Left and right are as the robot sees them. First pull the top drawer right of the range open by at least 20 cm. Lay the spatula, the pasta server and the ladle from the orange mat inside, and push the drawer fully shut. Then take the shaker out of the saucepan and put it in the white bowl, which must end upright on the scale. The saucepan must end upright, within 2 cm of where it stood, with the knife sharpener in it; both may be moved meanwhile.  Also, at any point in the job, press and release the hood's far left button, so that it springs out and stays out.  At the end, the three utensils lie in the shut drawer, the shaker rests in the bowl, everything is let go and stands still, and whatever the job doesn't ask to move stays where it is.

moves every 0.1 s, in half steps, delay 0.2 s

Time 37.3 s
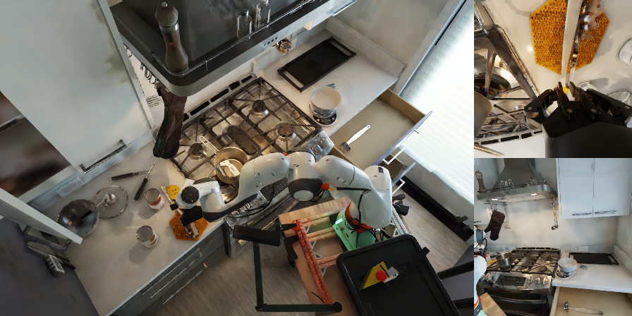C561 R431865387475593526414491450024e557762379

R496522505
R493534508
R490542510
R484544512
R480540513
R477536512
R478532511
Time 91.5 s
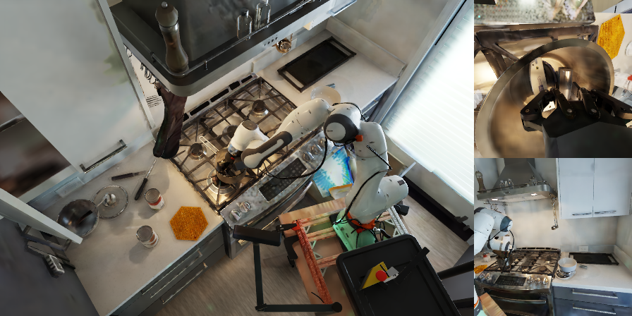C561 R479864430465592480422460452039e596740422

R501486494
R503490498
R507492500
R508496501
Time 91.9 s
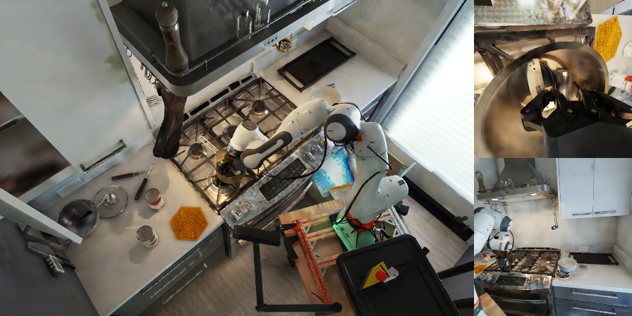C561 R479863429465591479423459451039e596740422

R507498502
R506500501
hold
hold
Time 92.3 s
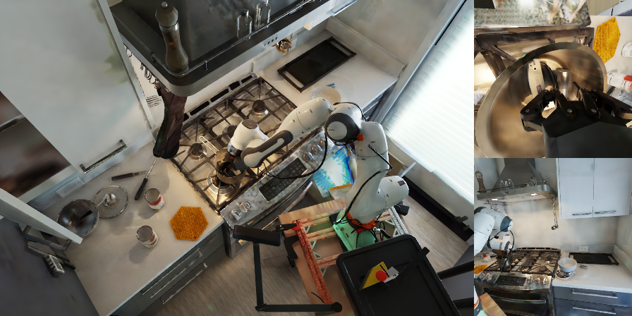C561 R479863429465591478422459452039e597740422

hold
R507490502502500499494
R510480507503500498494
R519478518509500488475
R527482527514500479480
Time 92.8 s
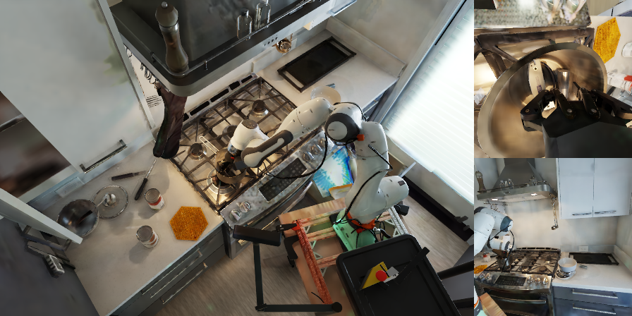C561 R479862429465591478422459452036e597739422

R531492535520500470468
R530504540527500463477
R518514531525500469487
R508520524521500477500
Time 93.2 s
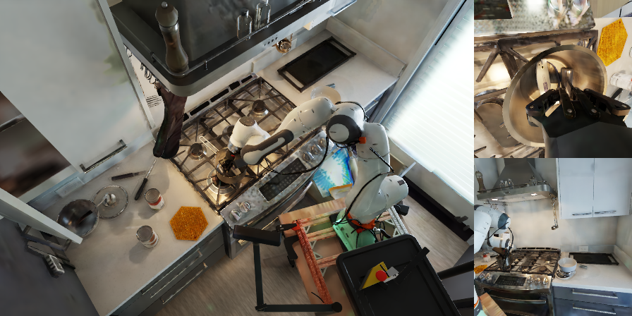C561 R484860432475595482419469450009e596736418

R503530518515500486500
R502540519511500492500
R500546517509498496500
R495550514506498498500
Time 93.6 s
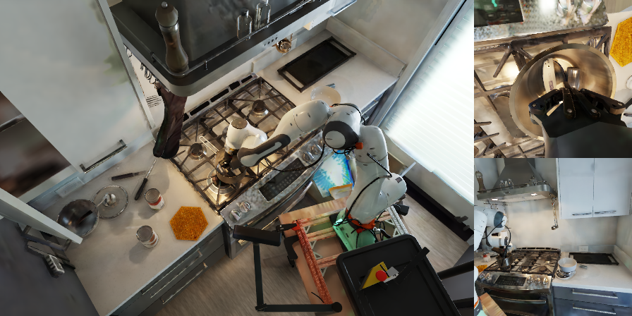C561 R486861433485598489416482449000e592735414

R498544514508498494500
R499536516512498489500
R502528519515498484500
R504522519517498480500
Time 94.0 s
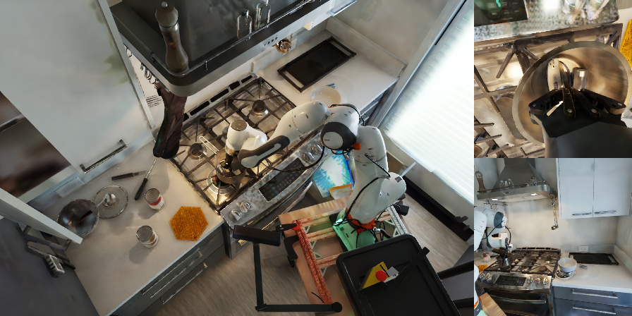C561 R488865434488599490416485449000e591736414

R507518520519498478500
R511518522519498478500
R509518518515498484500
R505518516510498490500
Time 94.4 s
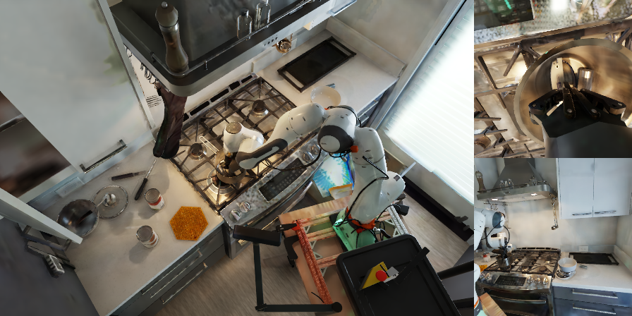C561 R490866436498600496415496448000e588736411

R501518514508498494500
R498518514508498497500
R497518512508496497500
R496518508506496498500
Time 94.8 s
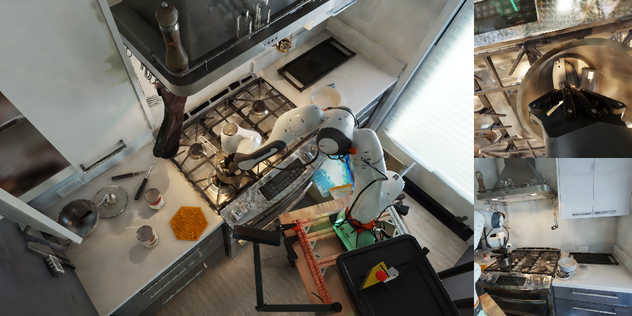C561 R491866437502600499414501448000e586737410

R496518505
R498518504
R498516504
R500516503
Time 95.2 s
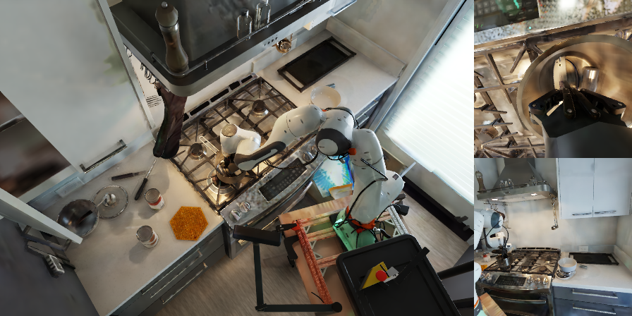C561 R491866438503600502415503447000e586737409

R500516503
R500516503
R500516503
R500516503
R500516503
R500516503
R500502503
R500486503
R489486496496500505500
R479488488493500510500
R472490483491500514500
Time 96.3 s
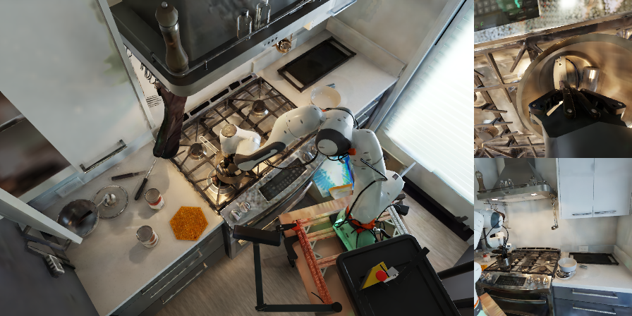C561 R490866438503600502415504447000e586737409

R467494479488500517500
R471500481489500516500
R478506484490500513500
R482512486491500512500
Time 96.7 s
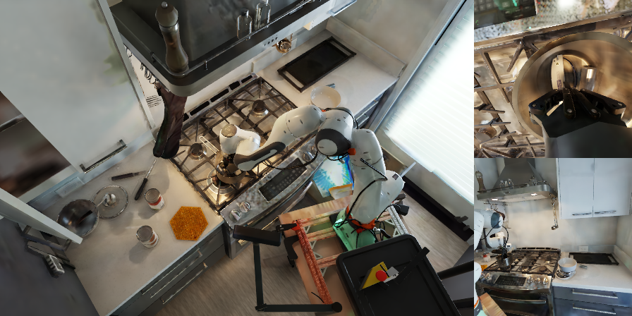C561 R489866437501600502415502447000e586737409

R485518486490500510500
R485518486490500510500
R485518486490500510500
R485518486490500510500
R485518486490500510500
R485518486490500510500
R485518486490500510500
R485518486490500510500
R485518486490500510500
R485518486490500510500
R485518486490500510500
R485518486490500510500
R485518486490500510500
R485518486490500510500
R486504488495500504500
R489490488498500497500
R489490488
R490490490
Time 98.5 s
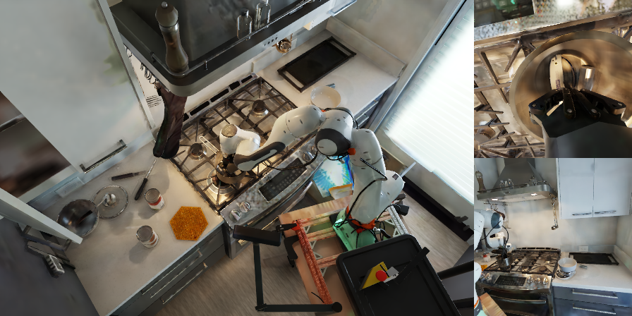C561 R488866437500600502415501447000e585737409

R491494492
R495498496
R496502498
R498508497
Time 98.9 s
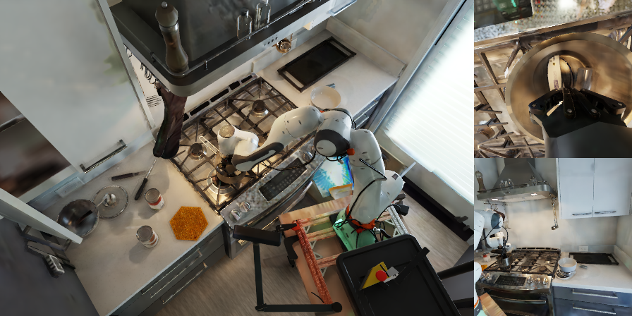C561 R487866436502600501415502447000e584738409

R498510497
R495512496
R493508498
R493502498
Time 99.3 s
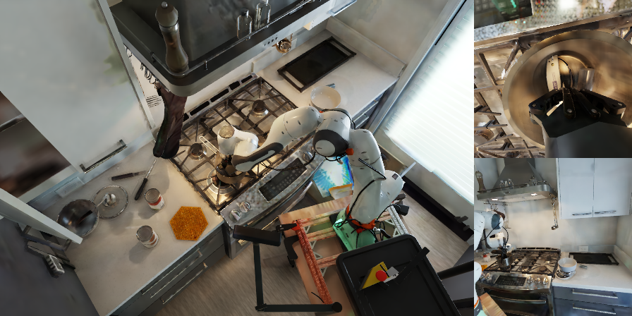C561 R488868436502600501415503447000e584739410

R492496499
R493494500
R493492500
R493492500
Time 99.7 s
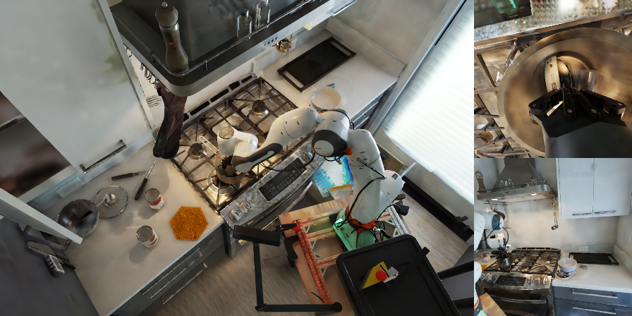C561 R488869436503600500415503447000e583740410

R494494499
R496494498
R496496498
R498496497
R500496497
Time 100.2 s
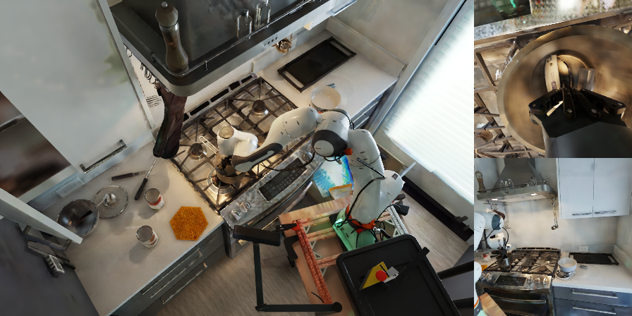C561 R487869436502600501415502447000e583740410

R502498496
R502498496
R503498498
R505498496
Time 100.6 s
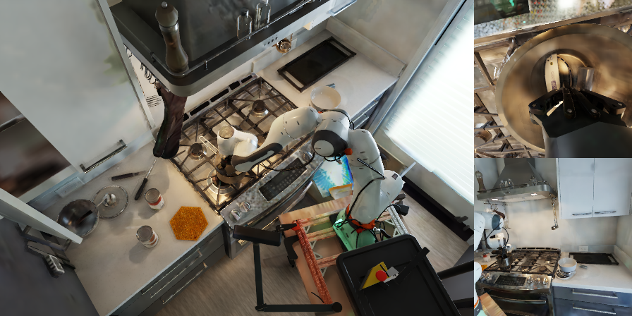C561 R486869436501600501415502447000e583740410

R505498496
R505498496
R503498498
R503498498
R510498503
R515498506
R518498511
R520498513
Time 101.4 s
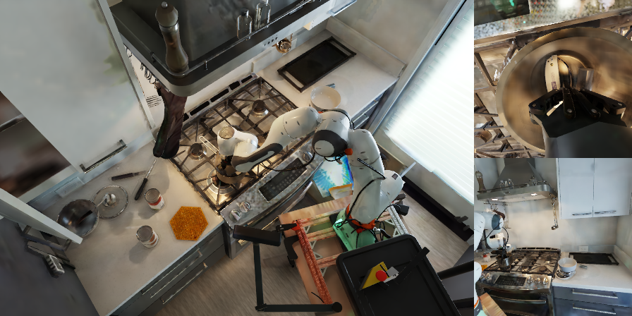C561 R487869436501600501415502447000e583739410

R521496514
R521496514
R516498511
R512500509
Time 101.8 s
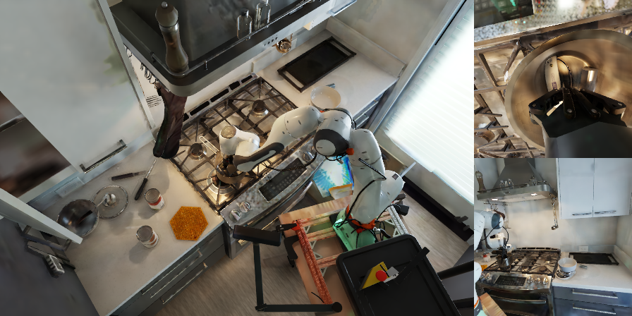C561 R489868437501600501415502448000e585738410

R509502506
R508502507
R508502507
R508502507
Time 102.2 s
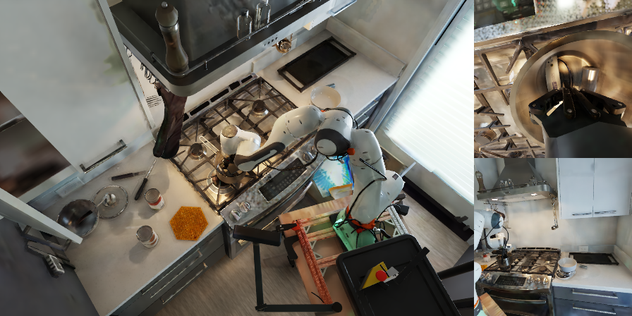C561 R489868437501600501415502448000e585738410

R506502505
R507502502
R507502502
R507502502
R504504502
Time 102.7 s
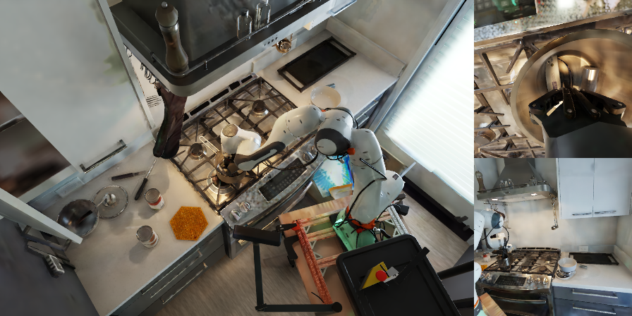C561 R490868438501600501415501447000e586738410

R504504502
hold
hold
R495500496
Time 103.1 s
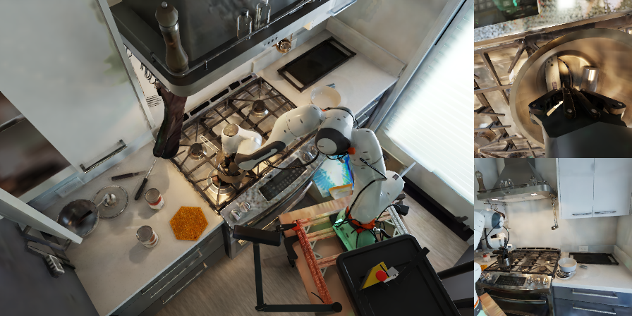C561 R491868438501600500415501447000e586737410

R495500496
R495500496
R498490497
R498482497
R498462491496500508500
R496442485492500513500
R490440480486500525514
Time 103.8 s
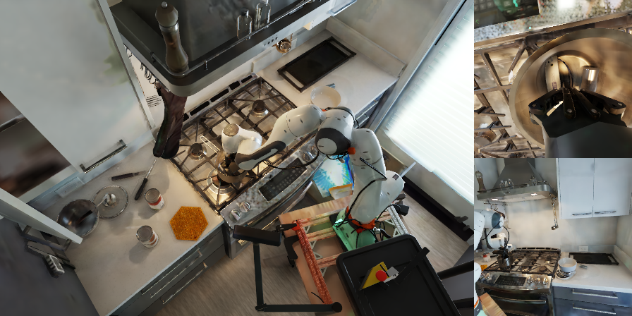C561 R491868438501600500415501447000e587737410

R487448480482500533511
R483464478480500537522
R479480476477500539513
R473486473477500539525
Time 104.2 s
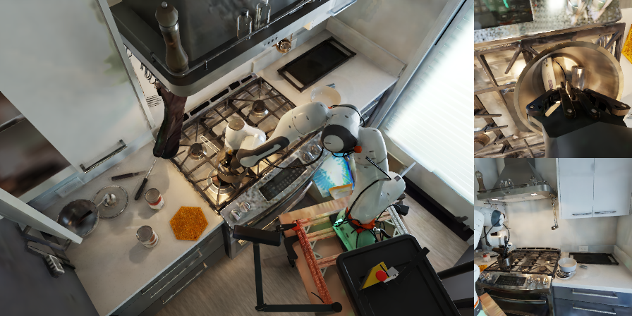C561 R489861436490599493416488448013e591734411

R467488472477500542515
R466498478484500532513
R469510485488502521506
R470516490494502512500
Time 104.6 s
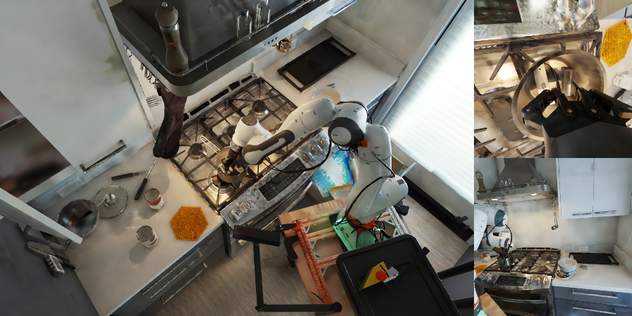C561 R487859432473594482420467450036e597733416

R468516491494502509500
R469508495496502508500
R472502499498502507500
R471498501499502506500
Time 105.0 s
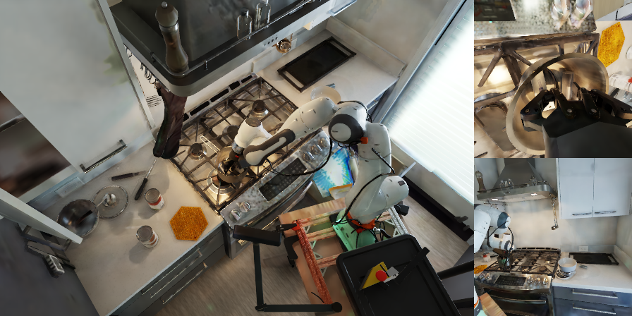C561 R486861430469593479422462451039e599735419

R472494503499502506500
R472494503499502506500
R472494503499502506500
R475496503
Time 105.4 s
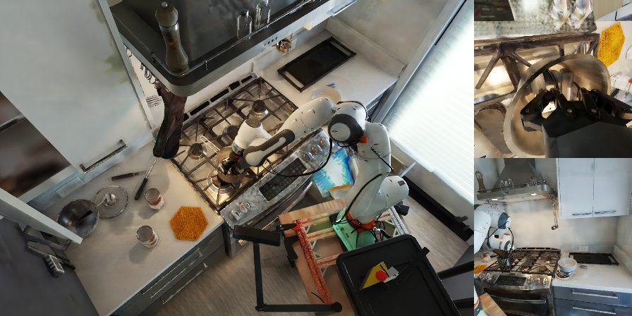C561 R486862430468592479422462451039e598736419

R481498502
R488500501
R496500501
hold
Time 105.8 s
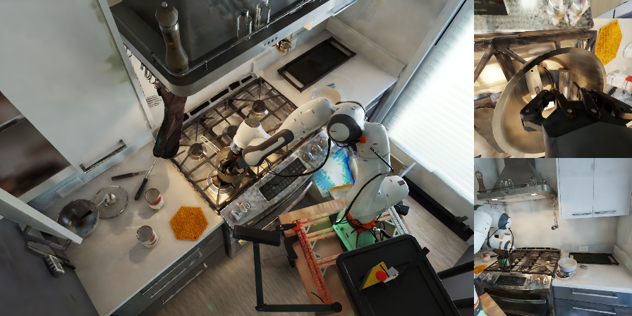C561 R483862430466592479422460452039e598737420

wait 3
R500506497
R498512497
R496518495
R495522496
R494522499
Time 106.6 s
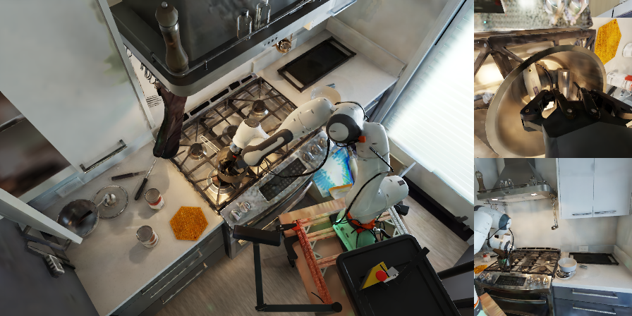C561 R482862430466591478422459452039e597738420

R494524502
R495524504
R495522504
R495516504
